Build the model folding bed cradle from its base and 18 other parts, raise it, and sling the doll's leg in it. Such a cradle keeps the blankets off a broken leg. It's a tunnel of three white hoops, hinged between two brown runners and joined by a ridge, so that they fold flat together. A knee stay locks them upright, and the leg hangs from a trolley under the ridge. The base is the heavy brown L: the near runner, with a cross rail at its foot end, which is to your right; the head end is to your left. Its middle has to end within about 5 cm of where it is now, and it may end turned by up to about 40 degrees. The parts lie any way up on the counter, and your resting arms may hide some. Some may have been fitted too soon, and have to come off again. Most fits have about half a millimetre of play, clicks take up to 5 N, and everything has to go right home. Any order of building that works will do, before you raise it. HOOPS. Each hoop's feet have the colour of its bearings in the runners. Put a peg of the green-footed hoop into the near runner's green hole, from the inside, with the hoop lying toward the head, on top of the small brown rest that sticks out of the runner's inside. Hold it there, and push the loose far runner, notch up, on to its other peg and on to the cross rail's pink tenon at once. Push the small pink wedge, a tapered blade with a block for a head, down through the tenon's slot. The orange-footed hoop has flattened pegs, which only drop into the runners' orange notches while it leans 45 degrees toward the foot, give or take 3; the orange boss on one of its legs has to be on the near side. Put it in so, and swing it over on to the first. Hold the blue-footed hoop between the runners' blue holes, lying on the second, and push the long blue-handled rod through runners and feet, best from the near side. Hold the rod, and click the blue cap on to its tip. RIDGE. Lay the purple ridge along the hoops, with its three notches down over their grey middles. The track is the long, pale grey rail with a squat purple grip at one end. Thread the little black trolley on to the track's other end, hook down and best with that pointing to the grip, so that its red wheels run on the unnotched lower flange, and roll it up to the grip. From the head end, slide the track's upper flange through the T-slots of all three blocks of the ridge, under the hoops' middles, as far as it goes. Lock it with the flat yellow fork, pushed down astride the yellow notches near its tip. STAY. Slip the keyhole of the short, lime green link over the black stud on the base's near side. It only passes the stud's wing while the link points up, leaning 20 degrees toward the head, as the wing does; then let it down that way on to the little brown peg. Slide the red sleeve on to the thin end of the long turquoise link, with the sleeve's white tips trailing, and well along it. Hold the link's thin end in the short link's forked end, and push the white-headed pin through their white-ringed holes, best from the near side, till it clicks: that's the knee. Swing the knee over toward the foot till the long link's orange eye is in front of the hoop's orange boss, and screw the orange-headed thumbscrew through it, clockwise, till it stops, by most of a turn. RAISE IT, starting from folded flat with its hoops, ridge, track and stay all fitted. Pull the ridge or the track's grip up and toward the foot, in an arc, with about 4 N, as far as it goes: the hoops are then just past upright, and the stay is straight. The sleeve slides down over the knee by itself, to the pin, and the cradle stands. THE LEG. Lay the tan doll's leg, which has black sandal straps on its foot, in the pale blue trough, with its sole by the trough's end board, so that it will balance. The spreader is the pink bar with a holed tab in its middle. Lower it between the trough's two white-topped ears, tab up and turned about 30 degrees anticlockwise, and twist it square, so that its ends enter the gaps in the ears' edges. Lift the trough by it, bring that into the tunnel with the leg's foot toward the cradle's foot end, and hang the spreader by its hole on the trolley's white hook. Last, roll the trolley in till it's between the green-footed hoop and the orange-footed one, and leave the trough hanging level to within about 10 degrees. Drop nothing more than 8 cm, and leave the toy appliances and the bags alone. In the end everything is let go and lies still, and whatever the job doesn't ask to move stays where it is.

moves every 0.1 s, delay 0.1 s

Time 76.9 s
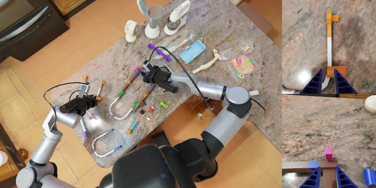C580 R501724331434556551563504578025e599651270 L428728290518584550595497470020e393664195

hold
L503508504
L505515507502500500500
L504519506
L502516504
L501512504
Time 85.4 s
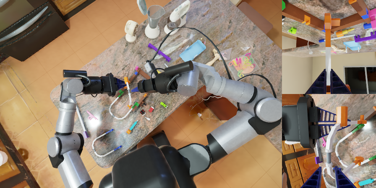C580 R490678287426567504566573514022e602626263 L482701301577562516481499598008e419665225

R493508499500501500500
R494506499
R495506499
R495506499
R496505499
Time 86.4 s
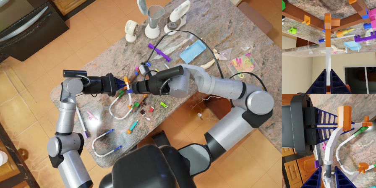C580 R484683287426567504566573514022e599630267 L482701301577562516481499598008e419665225

R500500500500500500478
R500500500500500500478
R500501500500500500491
R500500500500500500493
R500500500500500500493
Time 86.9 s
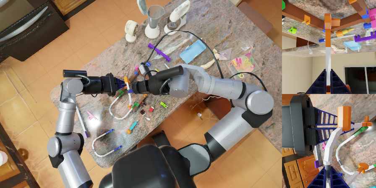C580 R484683287426567504567573514008e599630267 L482701301577562516481499598008e419665225

R500500500500500500493
hold
hold
hold
hold
L500500500500500500514
L500500500500500500511
L500500500500500500508
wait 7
L492494498
L484488496
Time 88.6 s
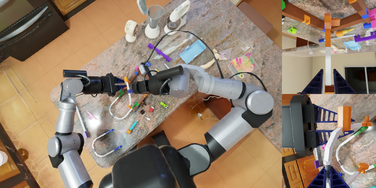C580 R484683287426567504567573514008e598630267 L481700301577562516481499598018e419665225

L479484496
L481484496
L488491498
L495497499
hold
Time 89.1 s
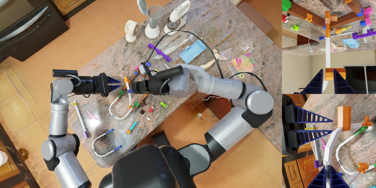C580 R484683287426567504567573514008e598629267 L474695299577562516481498598018e415662224

hold
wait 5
R503498504496507498493 L497502496506504503505
R506496509493514496493 L495504492511508507505
R508495510493516495493 L494505491514510508500
R508495510493517495493 L496504491514510508500
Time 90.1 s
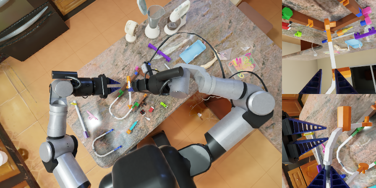C580 R485682289429570509570571499008e598628267 L472695297575565517489487599022e413663222

R507496510493517495493 L495505491514509508500
R507497509494516496493 L495504491515510508500
R507500509494516496493 L494504490514510508500
R507502509493516495493 L495503491514510508500
R507503509492516495493 L495503491515510508500
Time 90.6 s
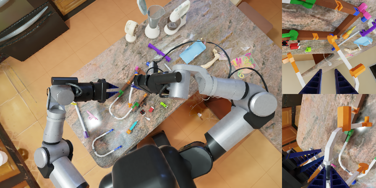C580 R489682294440577520570563467008e597626267 L469698292568570521510462592022e407664216

R507502510493517495493 L495504491515510508500
R507502511493517495493 L495504491514510508500
R507502510493517496493 L495503491514510508500
R507503511493517496493 L495503491514510508500
R507503510493516495493 L495503491514509508500
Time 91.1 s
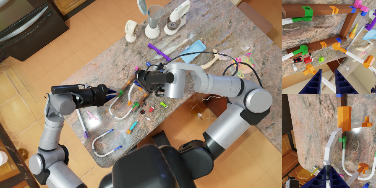C580 R493683299454585525560551438008e592625271 L467700287562573528533444576022e402666209

R507502511493517495493 L495503491515509508500
R507502511493517495493 L495503490515510508500
R507503511493517495493e486505509 L495504490514510508500
R508503511492517496493e486505509 L495504491514510508500
R507503510492517496493 L495503491514510508500e494508484
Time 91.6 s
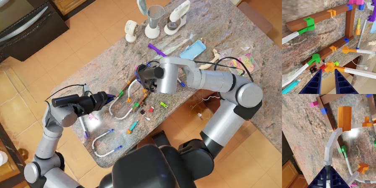C580 R497685305471593525538535415008e584625275 L463702282557574537555433549022e397667200

R508504510492518495493 L495503491514510508500e495509483
R507504509493517495493 L495503491514510508500
R507505510492517496493 L495503491515510508500
R507505509492517496493 L495503491515510507500
R508505510492518495493 L495503490514509507500
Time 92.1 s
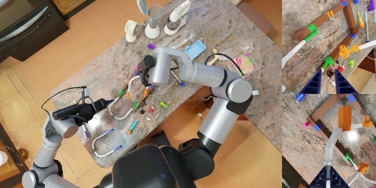C580 R501688309484597519514521403008e578626278 L461704278554571545570433522022e394670192

R507504510492517495493 L495503490514509508500
R508504510492517495493 L495503490514510508500
R508504510493518495493 L495504491514510508500
R507504509493518495493 L494504491514509508500
R507505509492517496493 L495503491514509508500
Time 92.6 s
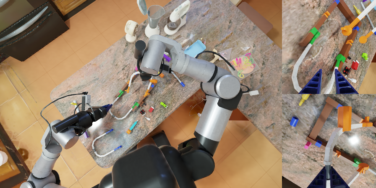C580 R504690314498600508484508402008e569627281 L458706273553566553581442492022e392671181

R508506510492517496493 L495503491514510508500
R508508510492518495493 L495503490514510508500
R507509509492518495493 L494503490514509507500
R507511509492518496493 L494503491514509507500
R508512509492517496493 L495504491514509508500
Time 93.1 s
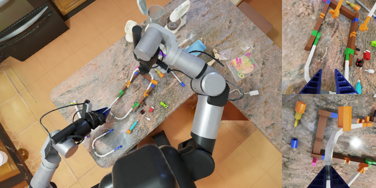C580 R508695319506599492452496412008e559630283 L455707267554558560584462461022e391672167

R508512508493515496493 L495504490514509508500
R507511507494513496493e480502500 L495504490513509507500
R504512504497508498493e488500500 L495503492511508506500
R502511504500503499493 L496502494508506505500
R501510500 L496501496506504503500
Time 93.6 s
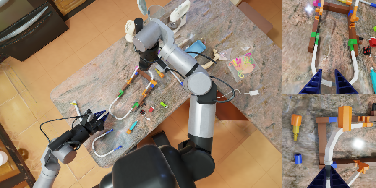C580 R510700322508598483437492423008e552632284 L453709263557552563580482443022e392672158

R501510499 L497500497506503503500e504506491
R501507499 L497501499504502502500e504506493
R501503500 L498501497505503502500
Re497494499 L497501497507504504500
Re497493498 L495502496508504504500
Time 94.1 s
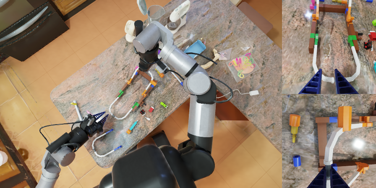C580 R510704321508598482437491423008e552633284 L452710261559549564576492436022e393673154

R502499502 L497501497507504503500
L497502499503501501500
L498500501
L498499502
L498499502
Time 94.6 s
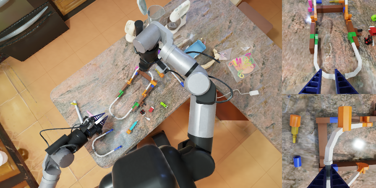C580 R511704322509598482437492423008e551632284 L452710259560547565574500432022e394674150

L498499502
hold
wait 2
R500501500
R500502500500500499493
R500502499
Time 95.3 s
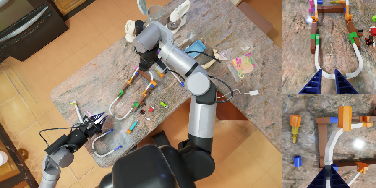C580 R511704322508598483437492423008e551631284 L451710260560546565574500433022e394674150

hold
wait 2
R500503500
R500506500
R500507500
R501508500
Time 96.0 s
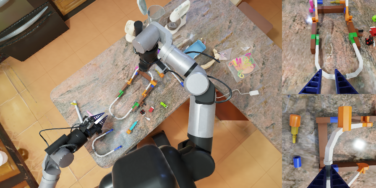C580 R510705322509598483437492423008e551632284 L451710260560546565574500433022e394674150

R500508499
R500508499
R500507500
R501507500
R501508499
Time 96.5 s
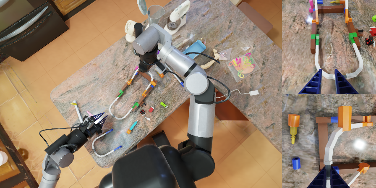C580 R510708322509598483437492423008e551633284 L451710260560546565574500433022e394674150

R500508499
R500505500e499497499
R500503500e499496499
hold
hold
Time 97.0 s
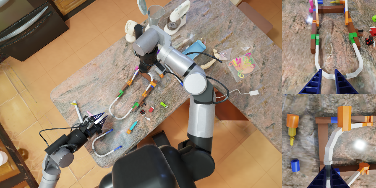C580 R510710322509598483437492423008e551633284 L451710260560546565574500433022e394674150

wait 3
R493491490 L498502496495495497500
R486482481 L496504493491490493500
R487484483 L498504492494493495500
R485487482 L498504492493493495500
R481485477 L496504491490489493500
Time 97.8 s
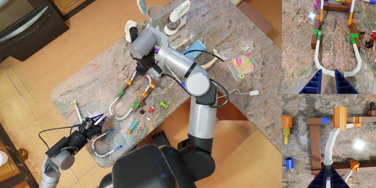C580 R507706317510598483437493423008e551629283 L450711258556548568580488442022e394672148

R484488481 L497503493493493496500
R484492480 L498504492493493495500
R480492475 L496505491490490493500
R483494479 L498503492494493496500
R483498479 L498503492494493495500
